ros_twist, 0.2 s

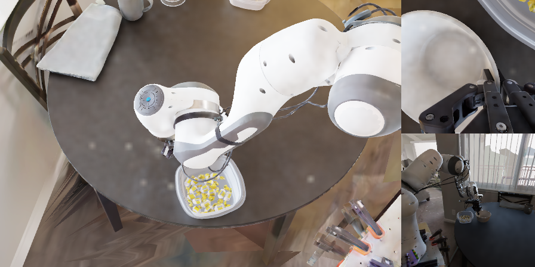R 637 187 49, 5 -31 -95, -16 94 -31, 8. Camera 163 580 1082, 38 -37 -85, -69 -72 0

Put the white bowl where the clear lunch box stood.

twist: {linear: {x: -0.006, y: -0.006, z: -0.005}, angular: {x: -0.01, y: 0.02, z: 0.00}}
gripper: {position: 0.004}
